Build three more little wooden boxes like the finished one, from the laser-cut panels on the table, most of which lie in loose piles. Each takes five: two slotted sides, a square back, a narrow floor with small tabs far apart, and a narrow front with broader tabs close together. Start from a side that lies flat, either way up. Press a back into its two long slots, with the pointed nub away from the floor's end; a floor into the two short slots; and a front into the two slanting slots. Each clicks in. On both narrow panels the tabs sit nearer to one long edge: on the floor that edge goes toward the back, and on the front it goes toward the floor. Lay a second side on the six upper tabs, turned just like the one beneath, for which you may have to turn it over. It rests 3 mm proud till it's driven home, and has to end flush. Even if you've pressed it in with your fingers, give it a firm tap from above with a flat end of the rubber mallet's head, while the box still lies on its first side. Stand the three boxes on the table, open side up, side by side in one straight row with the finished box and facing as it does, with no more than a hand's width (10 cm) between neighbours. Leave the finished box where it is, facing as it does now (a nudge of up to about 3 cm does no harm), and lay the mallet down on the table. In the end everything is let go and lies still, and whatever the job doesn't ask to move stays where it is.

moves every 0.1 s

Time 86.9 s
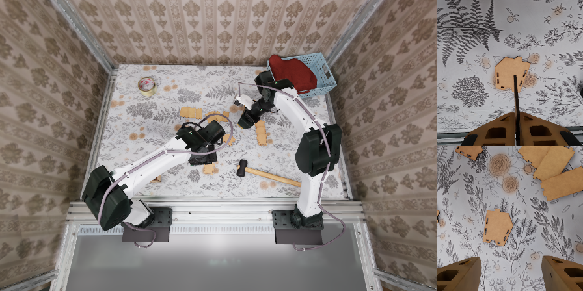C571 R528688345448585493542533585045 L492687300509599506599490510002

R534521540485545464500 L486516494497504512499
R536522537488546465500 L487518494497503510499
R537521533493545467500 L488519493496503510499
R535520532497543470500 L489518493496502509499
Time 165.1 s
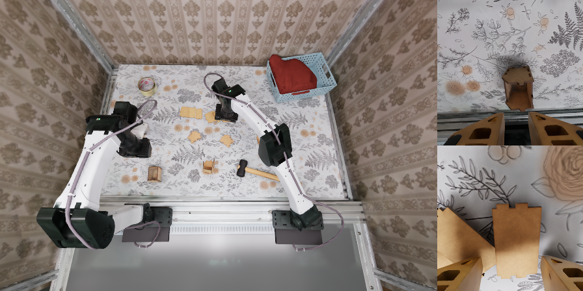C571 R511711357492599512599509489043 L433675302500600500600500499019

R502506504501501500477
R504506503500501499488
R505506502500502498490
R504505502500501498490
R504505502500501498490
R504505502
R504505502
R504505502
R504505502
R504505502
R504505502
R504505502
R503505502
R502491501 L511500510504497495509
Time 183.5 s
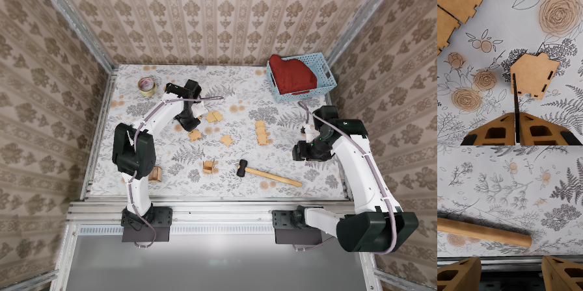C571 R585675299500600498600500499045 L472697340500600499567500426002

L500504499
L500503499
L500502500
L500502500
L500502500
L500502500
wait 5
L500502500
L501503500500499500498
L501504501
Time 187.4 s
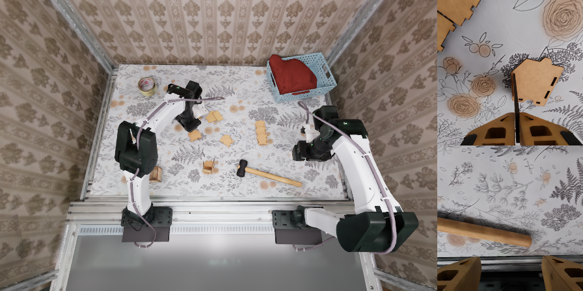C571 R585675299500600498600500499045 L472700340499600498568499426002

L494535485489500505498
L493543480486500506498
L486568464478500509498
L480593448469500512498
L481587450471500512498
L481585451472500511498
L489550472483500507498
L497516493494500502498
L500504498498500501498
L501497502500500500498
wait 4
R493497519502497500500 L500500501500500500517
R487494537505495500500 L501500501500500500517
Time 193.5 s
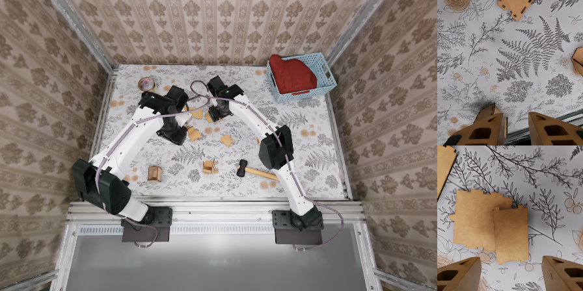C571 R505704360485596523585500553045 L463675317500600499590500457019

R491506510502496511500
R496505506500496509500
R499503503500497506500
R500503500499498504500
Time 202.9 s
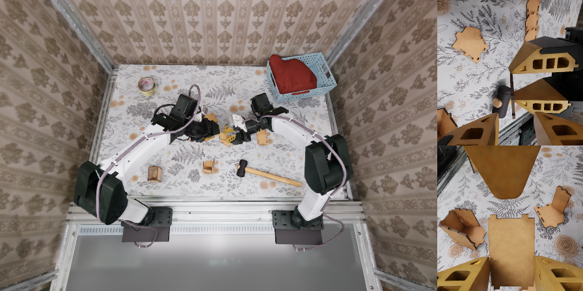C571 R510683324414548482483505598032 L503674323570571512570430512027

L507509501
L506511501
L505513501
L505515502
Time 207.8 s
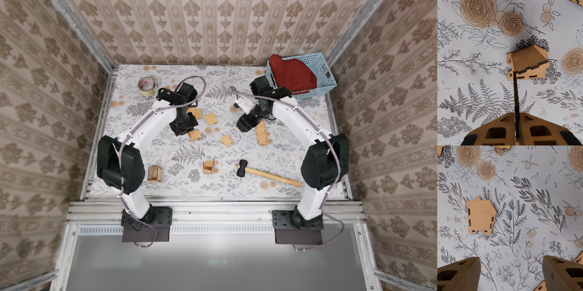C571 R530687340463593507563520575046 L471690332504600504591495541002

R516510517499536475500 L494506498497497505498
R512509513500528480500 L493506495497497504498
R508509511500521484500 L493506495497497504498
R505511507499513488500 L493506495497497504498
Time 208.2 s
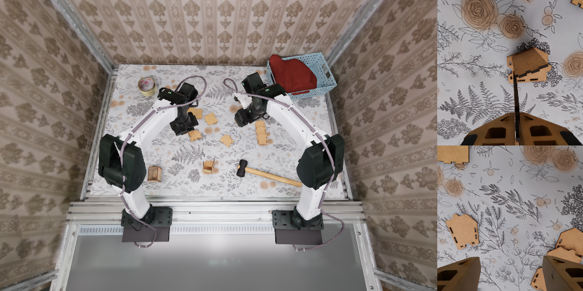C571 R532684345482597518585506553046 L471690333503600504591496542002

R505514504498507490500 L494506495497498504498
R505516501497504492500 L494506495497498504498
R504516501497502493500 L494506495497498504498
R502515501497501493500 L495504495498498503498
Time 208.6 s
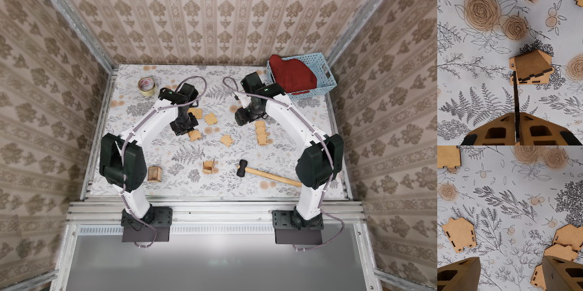C571 R532684345485597519587504548046 L470692333501600503590498543002

R502515501497500493500 L496503495498498502498
R502513500498500494500 L497502495
R502508499499500496500 L497502495
R501502500 L498501496
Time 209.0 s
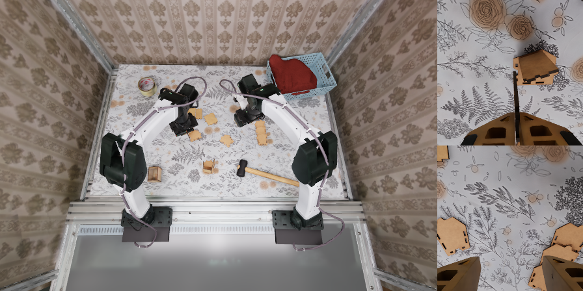C571 R533688345491598517588500548046 L470692332500600502590499544002

L499501497
hold
hold
hold
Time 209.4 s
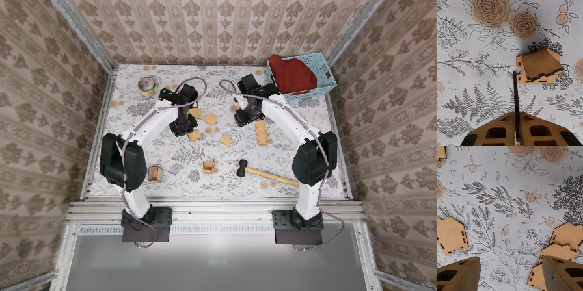C571 R533688345491598517588500548046 L469692332499600501590500544002

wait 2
L501502501
L501505501
L502507502
L503509504501501500498
L504509506
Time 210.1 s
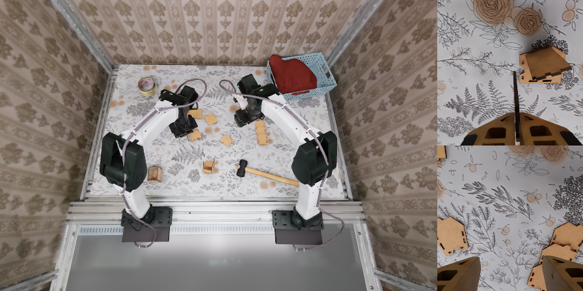C571 R533688345491598517588500548046 L469694331499600500590501544002

L504510507
L505510507
L505509508502502499498
L505509508503502499498
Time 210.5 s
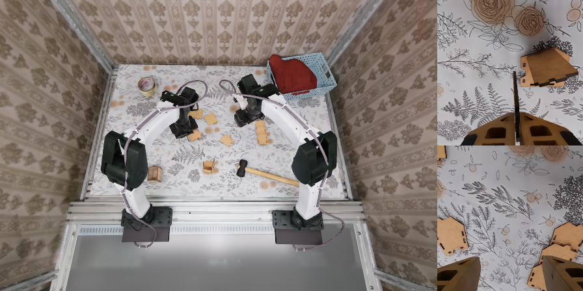C571 R533688345491598517588500548046 L469696331498600499590502544002

L506508508503502499498
L505506508503502499498
L506505508503502499498
L505505507503502499498
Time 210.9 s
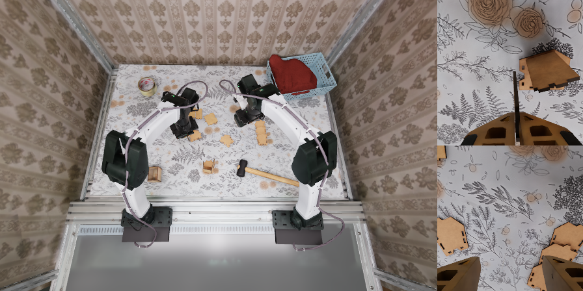C571 R533688345491598517588500548046 L469697331498600499590502544002

L505504507502501499498
L504503507
L504503507502501499498
L504502507503502499498
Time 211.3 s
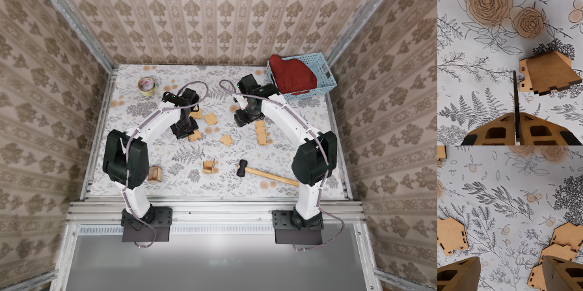C571 R533688345491598517588500548046 L469698331498600499590502544002

L504501507503502499498
L504500505
L502500503
L501500502
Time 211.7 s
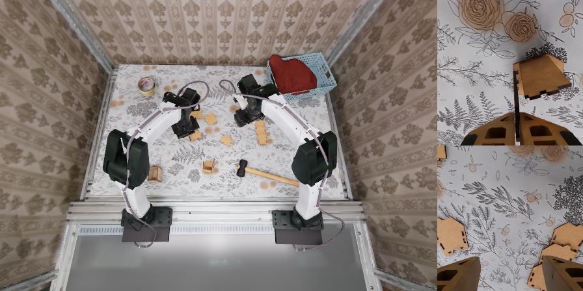C571 R533688345491598517588500548046 L470698332499600501590500543002

hold
hold
hold
hold
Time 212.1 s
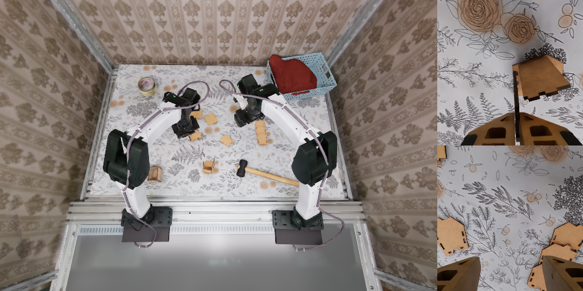C571 R533688345491598517588500548046 L470698332499600501591500542002

L500497501
L501496501
L501494502
L502493502
L502494502
L501496500
L500498498
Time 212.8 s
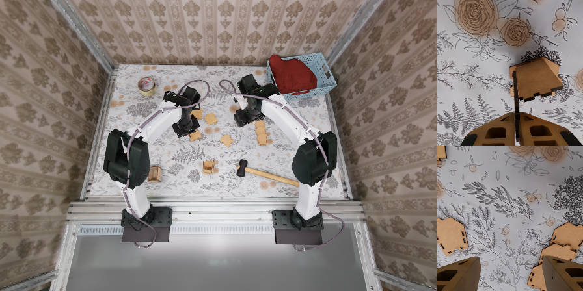C571 R533688345491598517588500548046 L471698333499600502591500542002

L500499498
L500499498
L500499498
L500499498
L500500498
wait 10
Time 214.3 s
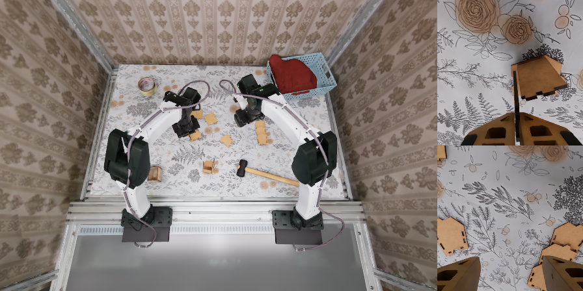C571 R533688345491598517588500548046 L471698333499600501591500542002

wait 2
L500500501
L500502500
L500503500
L500504500
L500504500
L500505500
L500505500
L500505500
L500505500
L500505500
L500506500
L500506500
L500505499
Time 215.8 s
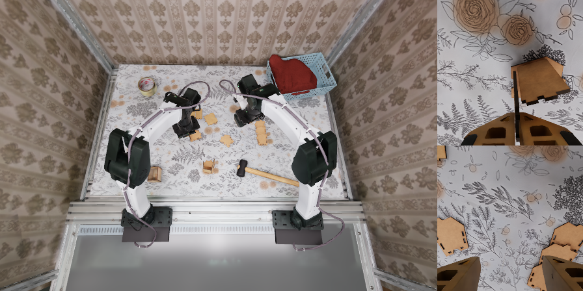C571 R533688345491598517588500548046 L471699333499600501591500542002

L500503500
L500503499
L500503499
L500503499
L499503499
L499503498
L499503498
L499503498
L499503498
L499503498
L499503498
L498507495497502501498
L497512492495505501498
L496519488493504502498
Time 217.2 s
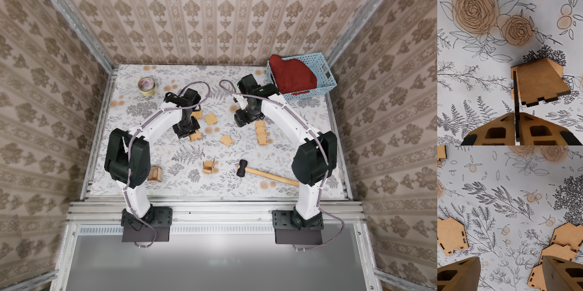C571 R533688345491598517588500548046 L471700333499600501591500541002

L494526484490504503498
L492534478487503504498
L489542472484502506498
L482560453475502509498
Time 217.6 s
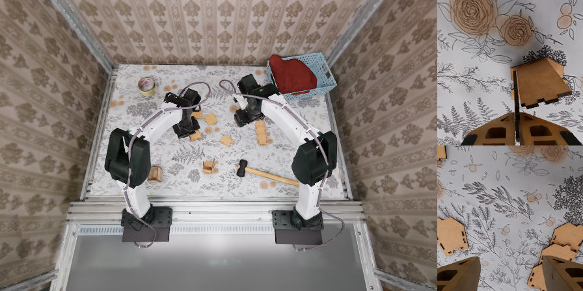C571 R533688345491598517588500548046 L471700333499600501591500540002

L475579436466502512498
L476574437467502512498
L476572438468502511498
L486544463481502507499
L495516488493502502499
L498504496498502501499
L501496503501502499499
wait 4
L500499501500502500517
L500499501500502500517
L500499501500502500513
hold
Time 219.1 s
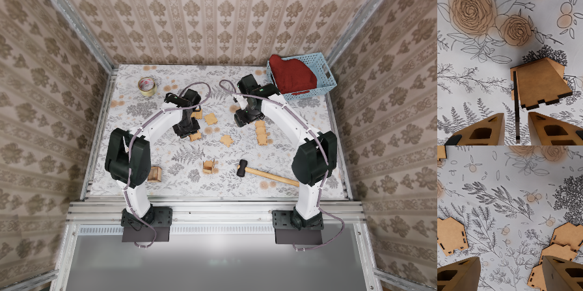C571 R533688345491598517588500548046 L471700333499600501592501539018

hold
hold
hold
hold
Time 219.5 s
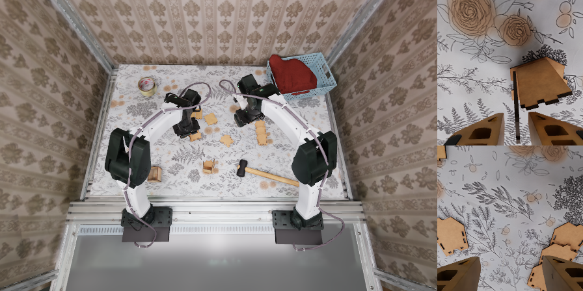C571 R533688345491598517588500548046 L471700333499600501592501539019

L500484500
L500470500
L500461499
L499457497
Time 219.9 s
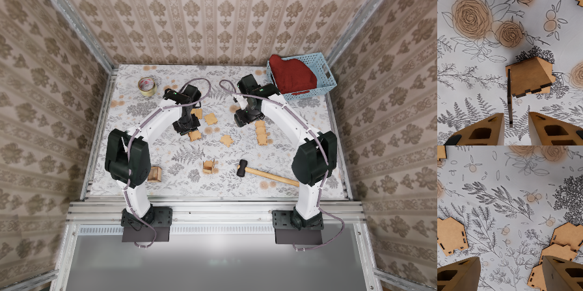C571 R533688345491598517588500548046 L471696334499600502592500538019

R487502511503504501518 L494459486498514500500
R473504522506508502518 L490460477497528501500
R453508529509509503509 L487461470497538500500
R441512533511510503500 L486460468498543499500
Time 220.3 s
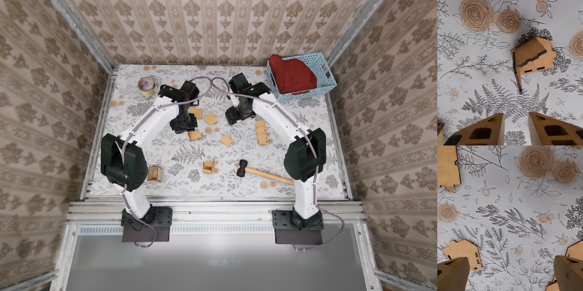C571 R523690350490597521590500545064 L470686331499600501599501515019

R439515531512509504500 L486465467498542499500
R441515529513509505500 L485473464497541499500
R452515523511508505500 L486480465497536500500
R458514522511508506500 L487483468497532499500
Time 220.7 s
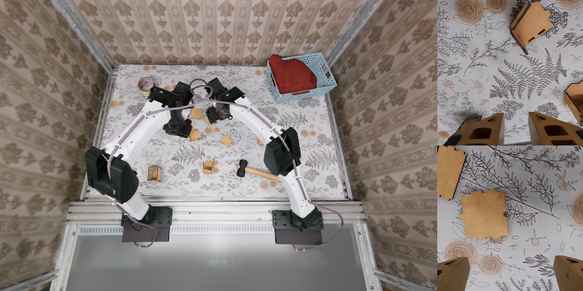C571 R503697355487595529591500541064 L466679323499600501597501476019

R470514516509506504500 L489485473498525499500
R480516512507504503500 L490486477499519499500
R490509511505503502500 L493489482499511499500
R495504511505503501500 L495492486499506499500
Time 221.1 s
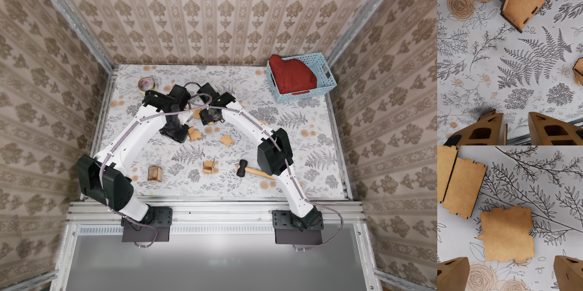C571 R497702356486594532592501539064 L465677319499600501591501459019

R499501510504503501500 L496493489499503499500
R499500510504502501500 L496494489
R498499510504502501500 L496493490
R499499510504502500500 L496493490
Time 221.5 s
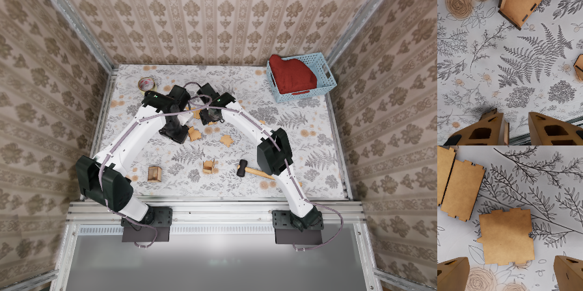C571 R497702357486594532592501538064 L464677319499600501590501457019

R499499508504502500500 L497494492
R500499506 L499496494
R500499503 L500499496
L501501498
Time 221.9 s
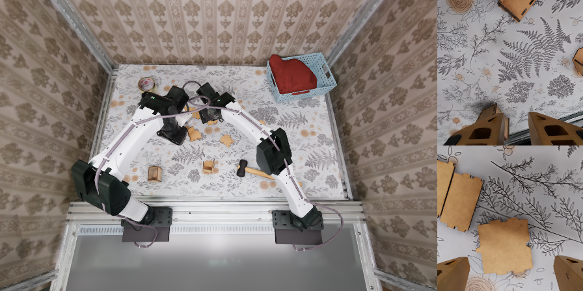C571 R496702359486592536593500537064 L463675317499600501590501456019

hold
R501501499
R501501498
R501501498
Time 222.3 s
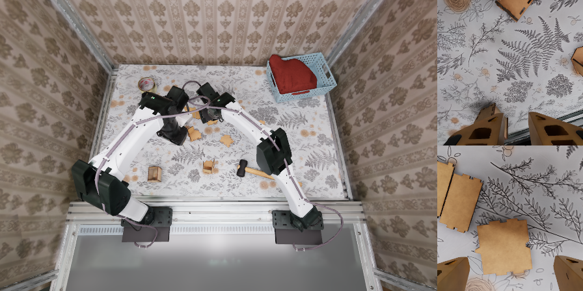C571 R496702359486592536593499536064 L464675316499600500590500456019

R501501498
R501501498
R501501498
hold
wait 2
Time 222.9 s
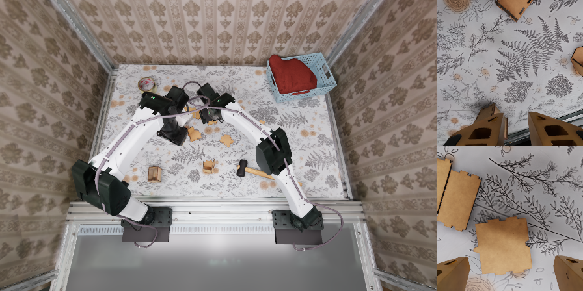C571 R497702359487593536593499536064 L464675316500600500590500456019

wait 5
R494499502503495503505
R490500503506491505505
R491504499506490505500
R491495499507490506500
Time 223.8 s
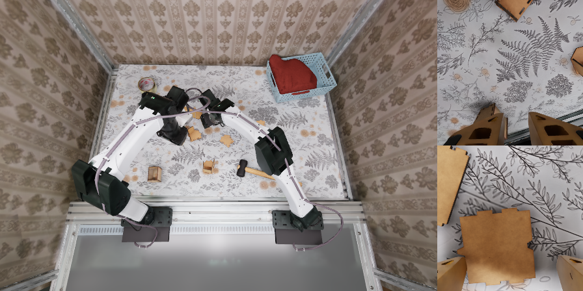C571 R498710357488593535592498539068 L464675316500600500590500456019

R489484502507492507500
R491488500504493505500
R493492498502494503500
R494495496501495503500
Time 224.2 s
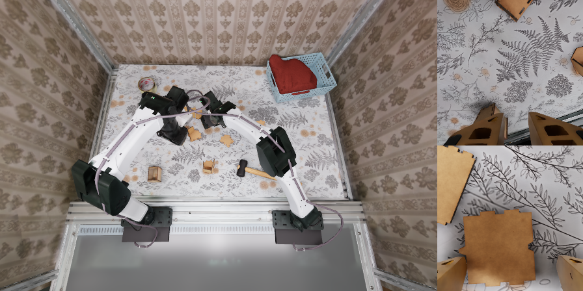C571 R498710357484591538591498542068 L464675316500600500590500456019

R494495496500495503500
R494496496499495502500
R494497496499496502500
R494498496499496502500
R494498496499496502500
R494499496499496502500
R494499496499496502500
R494500496499496502500
R494501496499496502500
R494501496499496502500
R494502496499496502500
R495504495498496502500
R496506494498496501500
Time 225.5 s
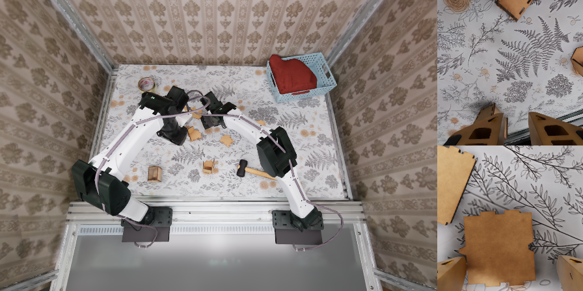C571 R498710357484591539591498542068 L464675316500600500590500456019

R496506494498496501500
R496506494498496501500
R496506494497496501500
R496506494497496501500
R496506494497496501500
R496506494497496501500
R496506494497496501500
R496506494497496501500
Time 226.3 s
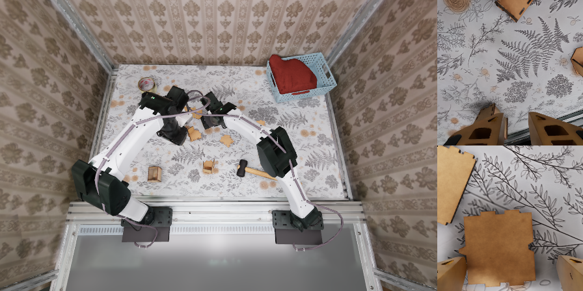C571 R498710357484590539591498542068 L464675316500600500590500456019

R496506494497496501473
R496506494497496501473
R498506495498496500486
R500506496498497499500
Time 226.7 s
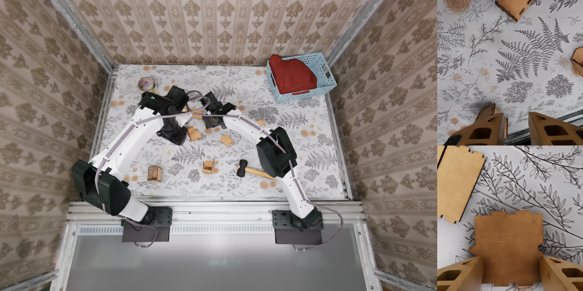C571 R496710357481590538590500544042 L464675317500600500590500456019

R501505497
R501505497
R501505497
R501505497
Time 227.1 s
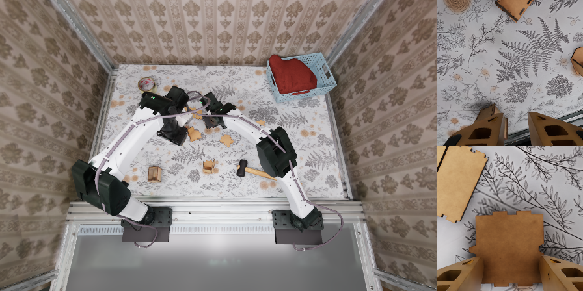C571 R496710357481590538589499545042 L464675317500600500590500456019

R501505497
R501505497
R501505497
R501505497
R501505497
R501504497
R501504497
R500504498
R500504498
R500503498
R500503498
R500503498
R500503498
R500503499
R500503499
R500503499499500500519
R500503499499500500519
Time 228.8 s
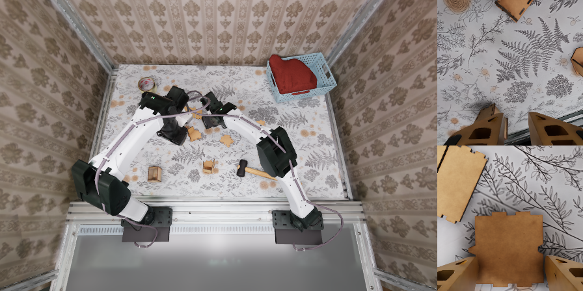C571 R497710357481591538589500545055 L464675317500600500590500456019

R500503498499500500510
R497503496
R497503496
R497503496
R497503496
R497503496
R497489497
R497476498
R499470494497499498500
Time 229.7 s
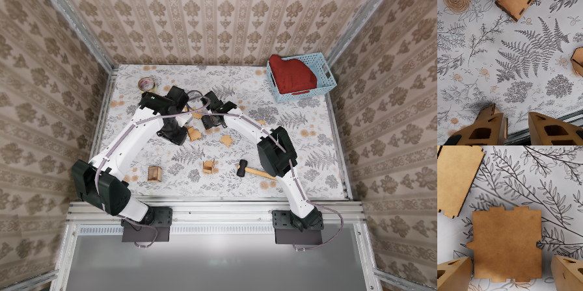C571 R497710355482592534589501546060 L464675317500600500590500456019

R503465494497500496500
R497457505502501499505
R492453514506501502505
R492461516508501503500
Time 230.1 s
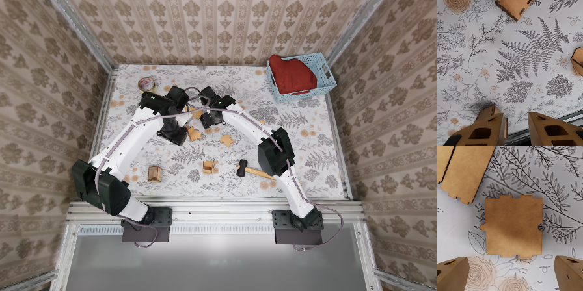C571 R497704354484595528588501547064 L464675317500600500590500456019

R495471512507501502500
R498477510507502501500
R497477511508502502500
R495474514509502503500
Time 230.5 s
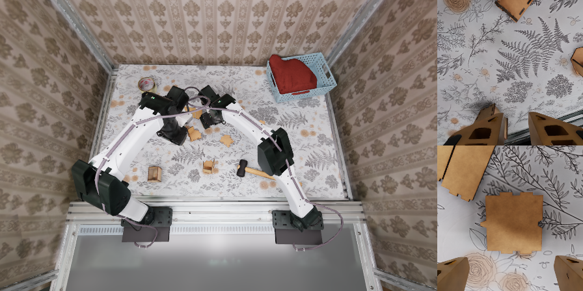C571 R497704353485595526588501547064 L464675317500600500590500456019

R495473515509502503500
R494473514509501503500
R496477512508501503500
R499484508506501501500
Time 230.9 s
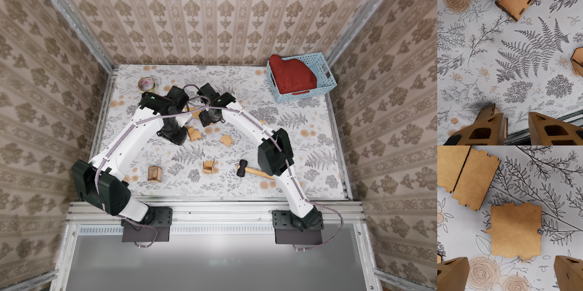C571 R496701355484594530588501547064 L464675317500600500590500456019

R499486507505501501500
R499487506504501502500
R498487504504501502500
R498488503503500502500
